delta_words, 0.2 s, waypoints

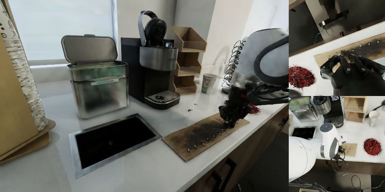R 360 310 422, 0 100 1, -98 0 -20, 23. Camera 331, 2 42 91, 100 -4 0

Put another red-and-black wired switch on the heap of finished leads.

R down 2 near 1 ccw 1 open 1
